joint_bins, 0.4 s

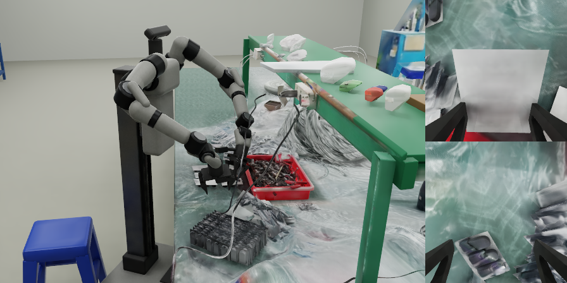R joints -37 75 -53 -98 -11 -25 -56, 377 -283 95, -4 32 -95, 86 50 13, 80. L joints -54 17 -81 -81 -6 -4 -45, 381 -112 74, -13 -50 -85, -69 67 -29, 58. Camera 900 -1702 840, -34 88 -34, 93 36 0

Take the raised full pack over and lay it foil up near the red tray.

119 124 113 106 81 178 117 229 115 108 115 139 110 144 107 152
